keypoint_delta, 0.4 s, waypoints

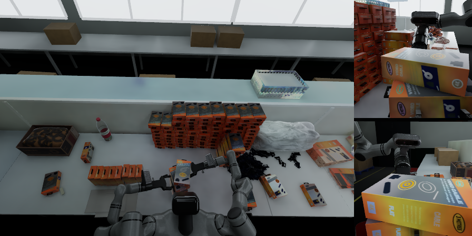R 96 1098 455, -92 36 -15, -17 0 99, 66. L -14 1095 378, 88 38 29, 32 0 -95, 66. Camera 1353, 2 76 65, 100 -3 0

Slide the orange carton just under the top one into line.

R493505487494478499493477499 L494495511499496473517496478
